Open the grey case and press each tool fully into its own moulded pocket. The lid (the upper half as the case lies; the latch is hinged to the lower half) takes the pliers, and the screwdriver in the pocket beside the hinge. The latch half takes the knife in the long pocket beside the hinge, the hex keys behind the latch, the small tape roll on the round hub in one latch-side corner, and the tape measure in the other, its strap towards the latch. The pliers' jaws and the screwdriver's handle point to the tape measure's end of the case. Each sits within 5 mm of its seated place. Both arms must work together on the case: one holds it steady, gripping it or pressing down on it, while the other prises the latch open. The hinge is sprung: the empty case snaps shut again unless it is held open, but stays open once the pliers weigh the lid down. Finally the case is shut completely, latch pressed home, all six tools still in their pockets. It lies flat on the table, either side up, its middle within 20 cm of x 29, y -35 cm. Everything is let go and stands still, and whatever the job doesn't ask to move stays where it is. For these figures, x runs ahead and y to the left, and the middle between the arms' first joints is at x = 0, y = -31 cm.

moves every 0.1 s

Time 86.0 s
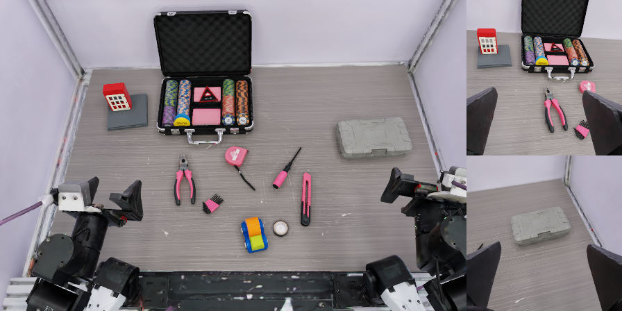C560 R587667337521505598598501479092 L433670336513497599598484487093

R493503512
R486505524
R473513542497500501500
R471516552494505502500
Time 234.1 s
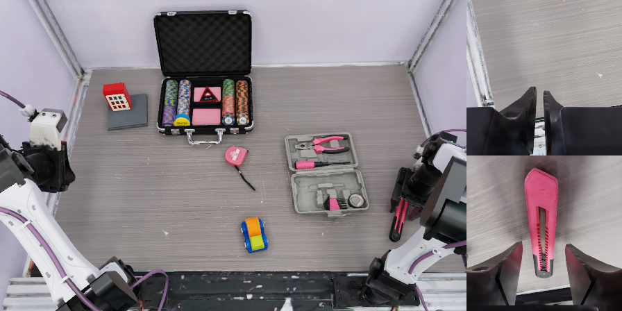C560 R606742343499600499591500459041 L405678343512575565599498484010

R499501500500499501465
R499501500500499501475
R499500501500500500488
R499500500500500500488
R499500500500500500488
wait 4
R499481500
R499461500
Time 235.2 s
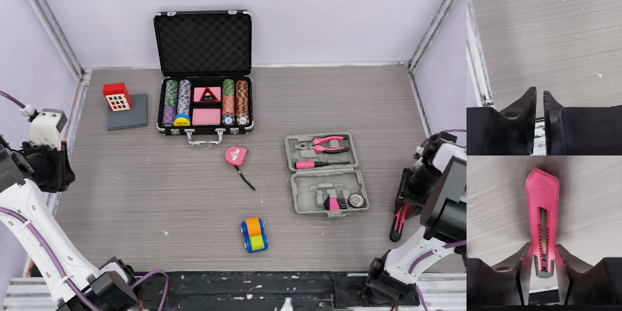C560 R606741343499600498591500459024 L405678343512575565599498484010

R493451504500492500490
R488444510502484499490
R476457514503470499490
R465472514500459500490
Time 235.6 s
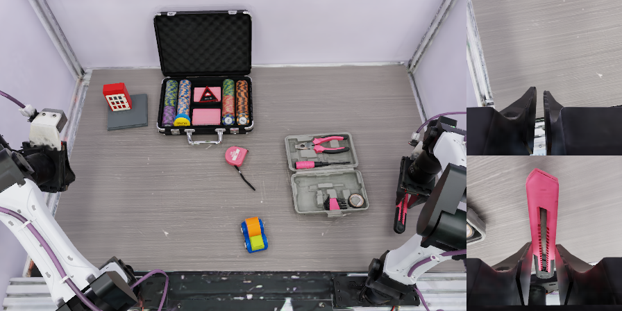C560 R602730347499600499597500474024 L405678343512575565599498484010

R461483514499452500490
R463487517500450500490
R465488521502450500490
R466489523502450500490
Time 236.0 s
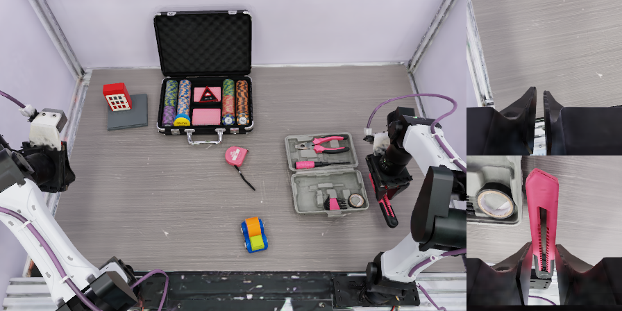C560 R589729351499600498597501523024 L405678343512575565599498484010

R465490523501449500490
R465491523501449500490
R465492523501449500490
R465491523501448500490
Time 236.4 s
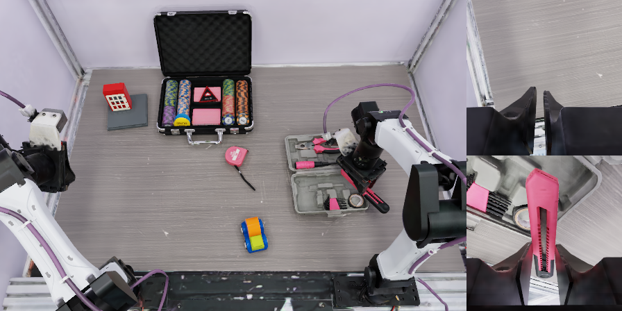C560 R577729357499600498574502567024 L405678343512575565599498484010

R464491524501448500490
R463491525501448500490
R463492524501448500490
R463492524501447500490
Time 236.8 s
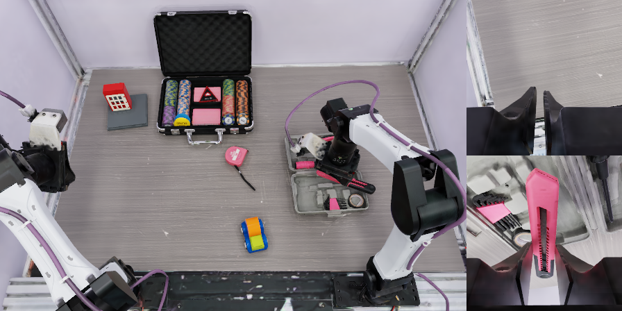C560 R565729364499600498532502595024 L405678343512575565599498484010

R469501520501454499490
R474511518501461499490
R485509513501475500490
R492504512502485500490
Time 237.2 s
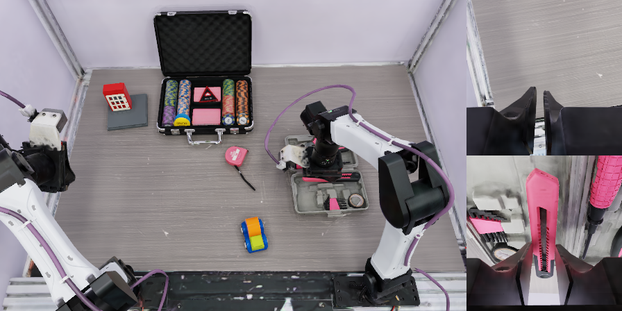C560 R557733367500600496498504600024 L405678343512575565599498484010

R497498508502492500490
R498495506502495500490
R498495505502497500490
R498495504
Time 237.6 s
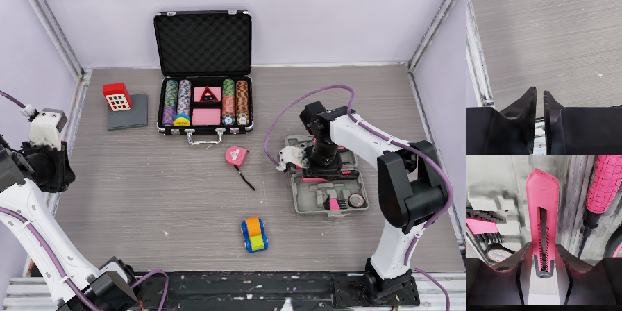C560 R557733368500600497494503600024 L405678343512575565599498484010

R498495504
R499496504
R498496503
R498496503
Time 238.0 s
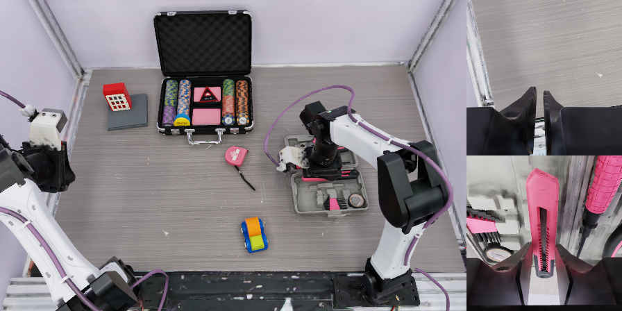C560 R557733368500600497493503600024 L405678343512575565599498484010

R498496503
R499497502
R499498501
hold
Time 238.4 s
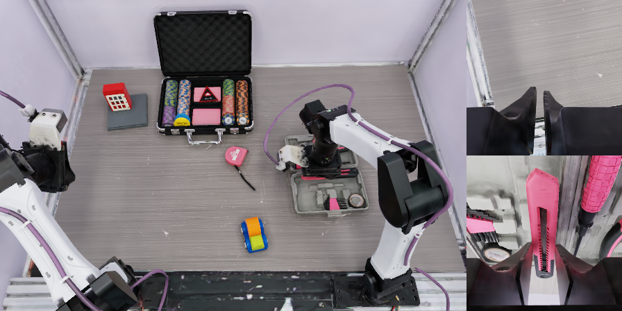C560 R556732369500600498493502600024 L405678343512575565599498484010

hold
R500505499
R499511498
R499511498
R500511496
R502513493
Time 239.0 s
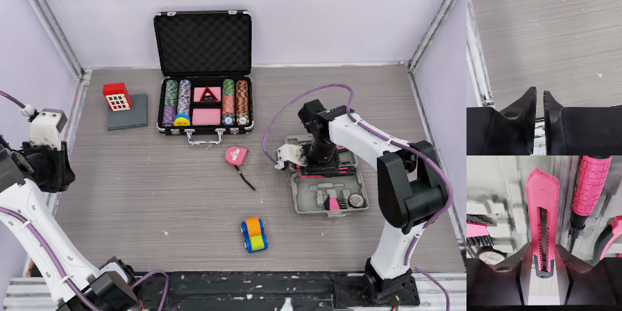C560 R555733370499600501492499600024 L405678343512575565599498484010

R504516492497501499490
R503517492497501499490
R502517495
R502515495
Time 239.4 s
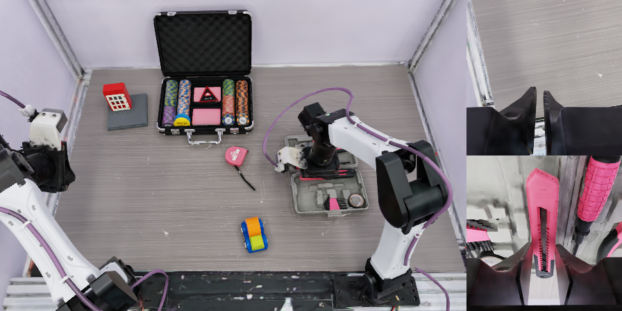C560 R555735369499600501492499600024 L405678343512575565599498484010

R503513494497501499490
R503511494497501499490
R503510494497501499490
R503510493496501498490
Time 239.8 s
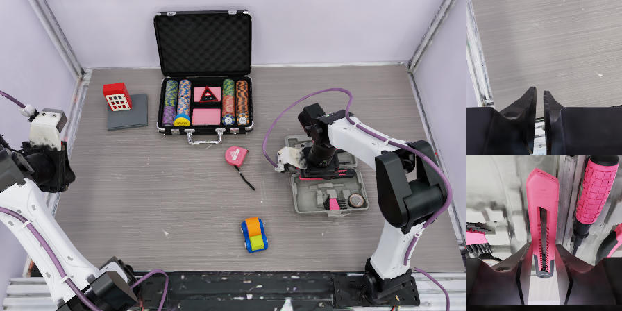C560 R555735370498600501492499600024 L405678343512575565599498484010

R503510493496501498490
R503509493497501498514
R502506494497501499505
R501504496
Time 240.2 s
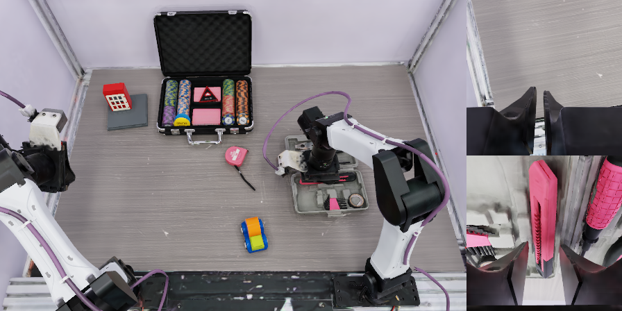C560 R557738368501600499493501600031 L405678343512575565599498484010

R499501499499500501495
hold
hold
hold
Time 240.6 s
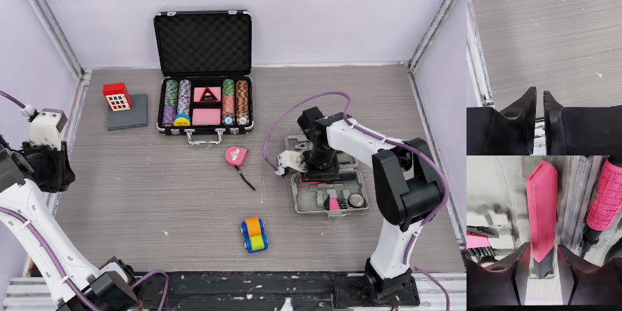C560 R557738368501600499493501600028 L405678343512575565599498484010

R499492499
R499487499
R499482500
R498481501
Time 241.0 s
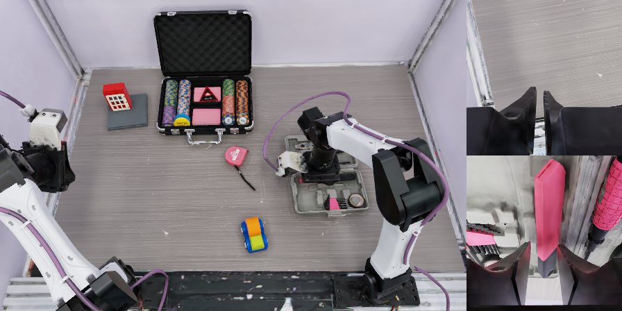C560 R557737367501600496493504600028 L405678343512575565599498484010

R498483505
R497485506503500501500
R497487507504500501481
R496488509504500501481
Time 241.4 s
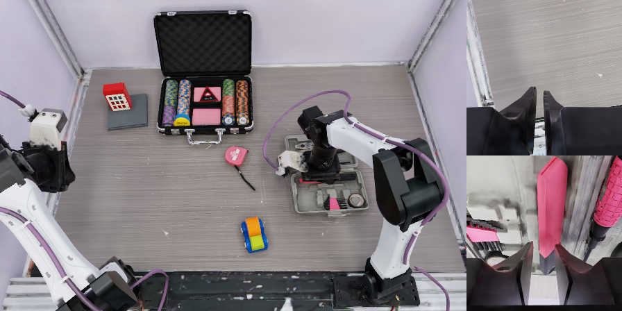C560 R557736367501600495493505600016 L405678343512575565599498484010

R497488509504500501486
R498489508504500501500
R499494505
R499498505
R499499504
R499502503
R499505503
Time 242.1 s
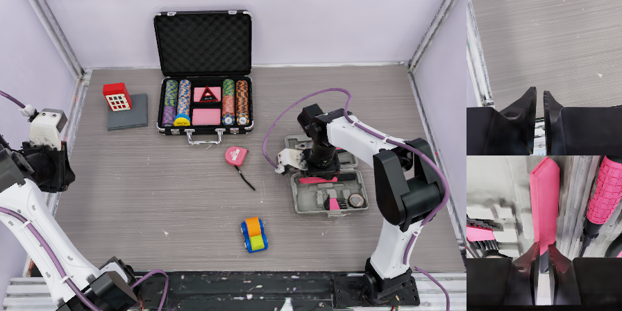C560 R556735368501600497493503600008 L405678343512575565599498484010

R500507503
R500507502
R501506501
R501505501
R501505501
R500505501
R500505501
R500505501
R501505501
R501505501
R501505501
R500509499500500500500
R500512498
R500516497498500500500
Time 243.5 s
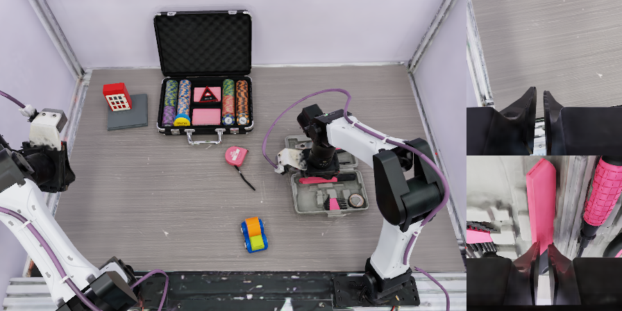C560 R556736368501600498493502600008 L405678343512575565599498484010

R500519495
R499523494496500501500
R498526492495500501500
R498526492495500502500
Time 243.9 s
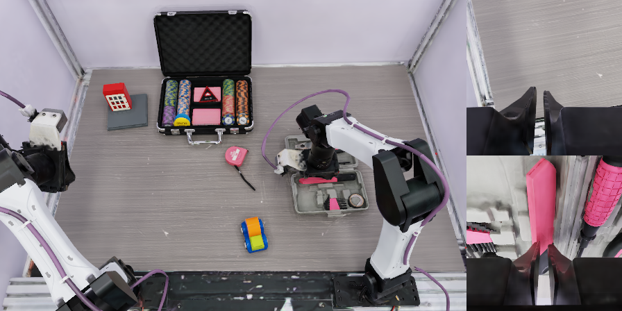C560 R556736368501600499493501600008 L405678343512575565599498484010

R499525492495500502500
R498525492495500502500
R498525492495500502500
R499514496497500502500 L521511512501502499540
R499503501500499501500 L543521523502503499540
R501484503 L561529532504504499540
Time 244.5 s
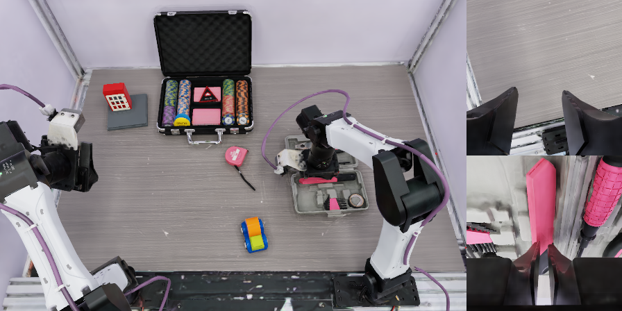C560 R556736368501600499493501600008 L415683346520576562597496475051

R503466505 L559528537505499500527
R520459524499501501500 L551524544508494500523
R536455544500503501500 L549524549508491500511
R545468549500517501511 L550524552509490500500
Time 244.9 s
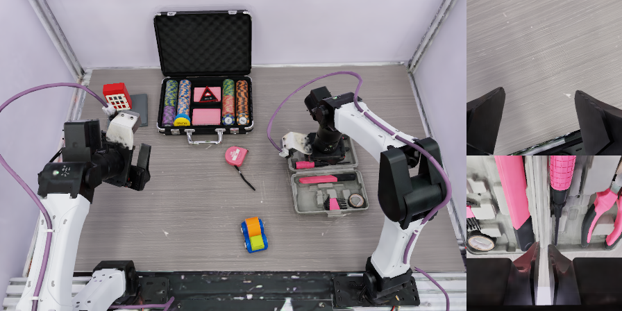C560 R561726378499600502498498600010 L437693353526576560594496465076

R544486539497530500511 L553524553510491499500
R531498522495539500509 L554523555511491499500
R520499515495545501500 L556522555512492498500
R516497513498549501500 L558520555512493497500
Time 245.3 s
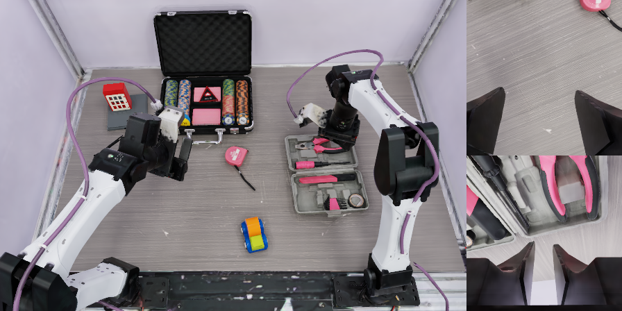C560 R570726389500600500532500595019 L457704365527575561593497463076

R515495514499552501500 L560520554513494496500
R516496513499554501500 L562519553513495496500
R516497514499555501500 L564517553513497496500
R515498513499555501500 L567512555514498495500
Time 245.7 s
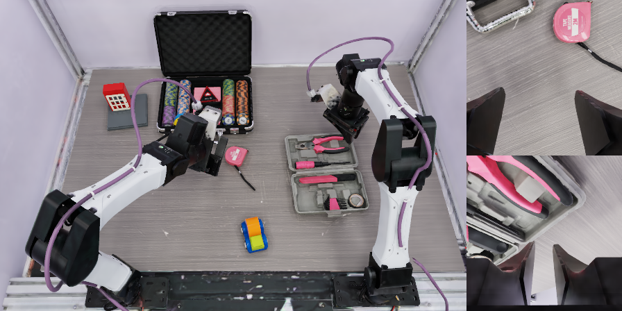C560 R575727395500600501573500568019 L476718375527575561592499460076

R515498512499556501500 L570506558515498493500
R515497513499556501500 L554509548515497493500
R515497514500556502500 L537516537513496494500
R511496508499541501500 L518508525510495495500
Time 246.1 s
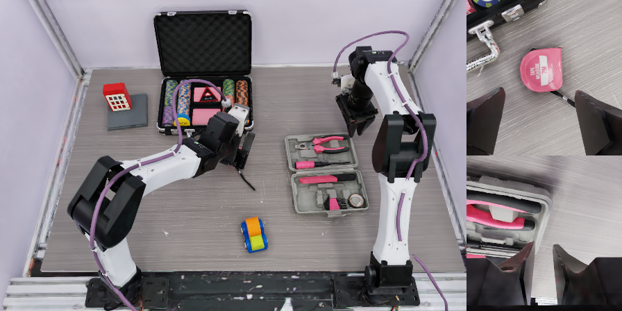C560 R580729400500600501597500523019 L492727385530570564591499458076

R506495502499526501500 L508498519509495496500
R502493498499513500500 L504492513507496496500
R500492499500506500500 L502490511507496497500
R501492500500503500500 L501493508505496498500
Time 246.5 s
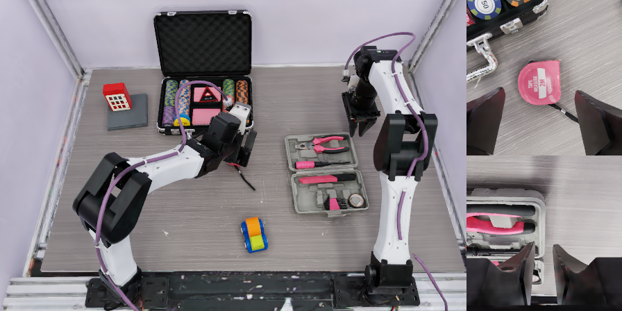C560 R580729400500600500600500508019 L493727388531567567591499459076

R502492501 L500494507504496498500
R502494501 L500496505503497499500
R502497500 L500497503502498499500
R502501499
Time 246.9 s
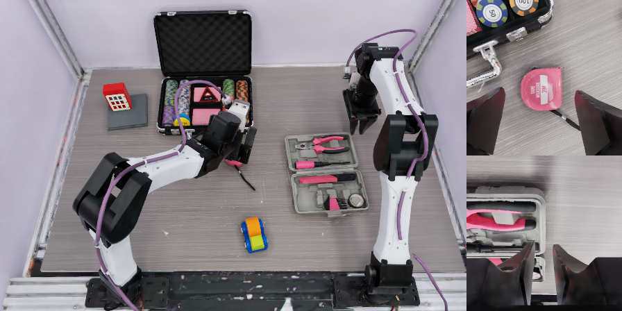C560 R580727400500600500600500507019 L493726390530564570592498462076

R502501499
R502501500 L500501498
R502500501 L500502498
hold
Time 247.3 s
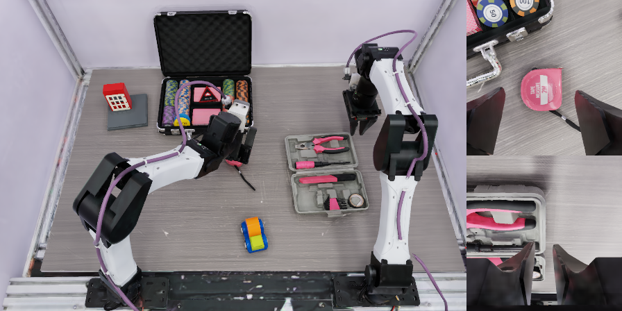C560 R580727400500600500600501507019 L493726390530564571592499462076

hold
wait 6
R499508499
R499515498
R499526497
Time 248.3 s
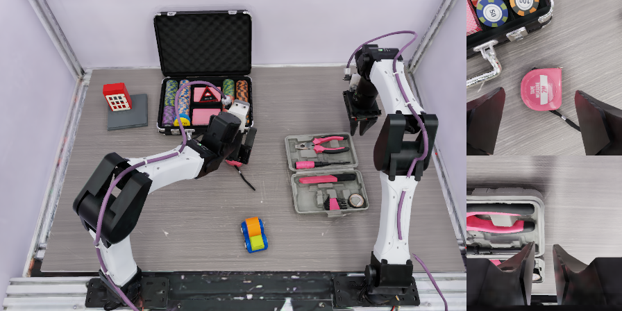C560 R580729400499600499600501507019 L493726390530564570592499462076

R498533496
R498528499
R498521504505501500500
R499511506505501500500 L500512501500501501500
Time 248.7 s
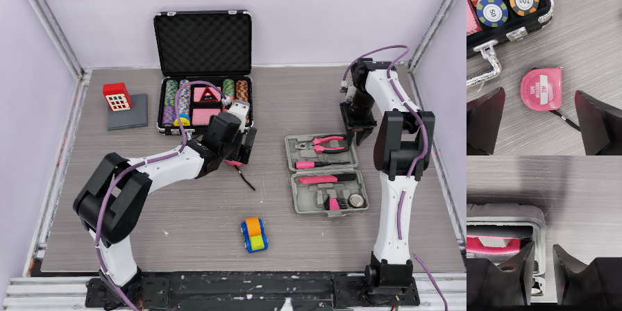C560 R580739398499600497600501507019 L493726390530564570592499462076

R499504505505500500500 L501525502
R498500503504500500500 L501536502
R498499500 L502544503
R498497499 L502533503
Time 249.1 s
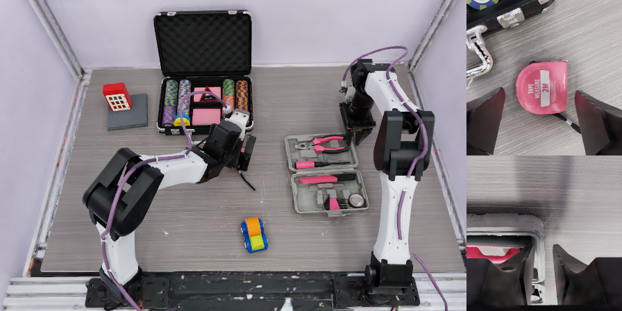C560 R581740399500600499600501507019 L492737389529567569592499462076

R498497499 L504517506503502499500
R497496500502500500480 L504502507504502498500
R496495501502500500480 L505497507504502498500
R496494502502500500488 L503499505
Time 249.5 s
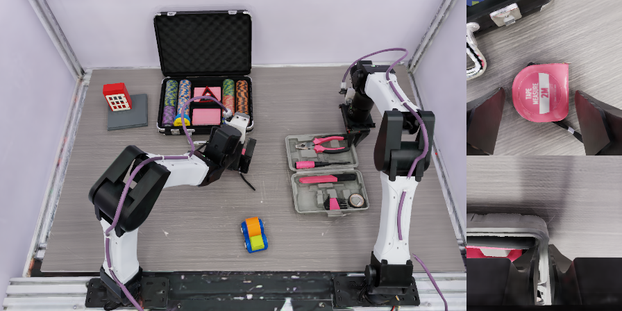C560 R580741398499600498600502506009 L493739390530565570592499462076

R497494502502500499492 L501501503
R497494502502500499491 L500502502
R498494502502500499491 L500502502
R493494500 L500503502500501500470
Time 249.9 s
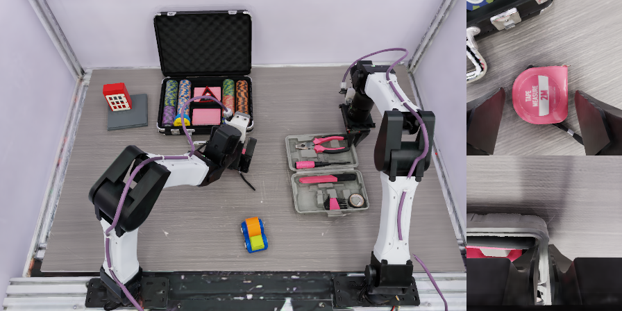C560 R580741398499600499600501506009 L493739390530564571592499461072

R489494497 L499503501500500500470
R485494495 L499502501500500500479
R481495494 L498502500499500500490
R479495493 L498502500499500500490
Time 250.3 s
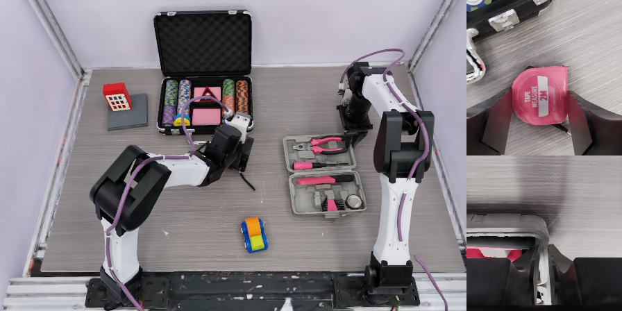C560 R578741397500600500600500506009 L494739390531564571592499461058

R479495493500499500491 L499502500499500500490
R481494493 L500487499
R483494493 L500472499
R486494494 L500463499
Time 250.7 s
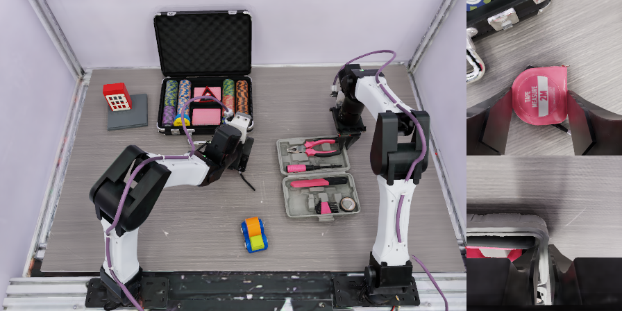C560 R573741396500600500600500507009 L494739389531565569592500460058

R490494495 L500449500
R493494497 L502436503
R495494497 L503434505503499498490
R496494498500500500514 L506433502504498498490
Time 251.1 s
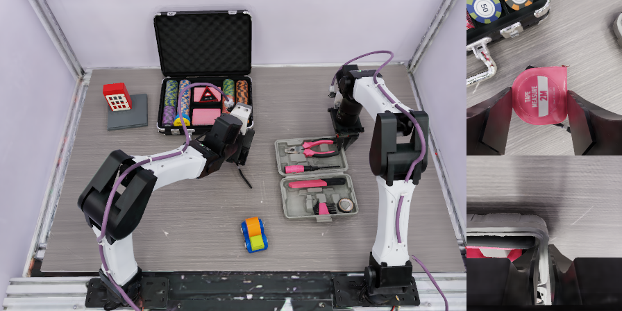C560 R572741395500600500600500507009 L494728390531566569592499460058

R497494498500500500511 L507436497502497499490
R497494498500500500510 L507445495501496499490
R497496497 L518456487502493499490
R497498496 L527466480502489499490
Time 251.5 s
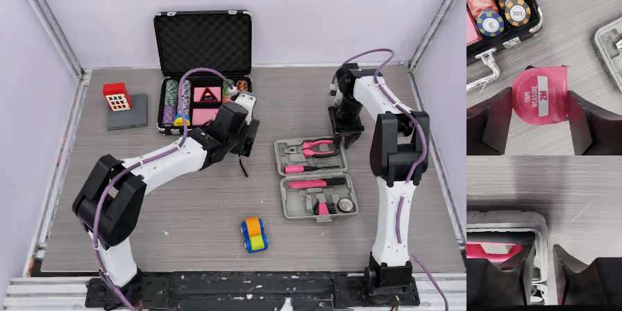C560 R572739396500600502600499507020 L498718388530566569592500461058

R498500496 L529474477502488499490
R499489496 L532477478502485498490
R500477496 L529483482502483499490
R501471498 L524490485502482500490
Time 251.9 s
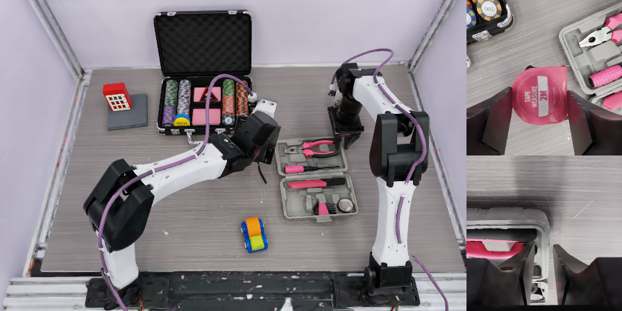C560 R571738395500600500600500507020 L510714381526566571594499467058

R515467501 L524491483502482500490
R529469503 L523489482502482500490
R540473503 L525486483503482500490
R551477503 L525485483504482500490
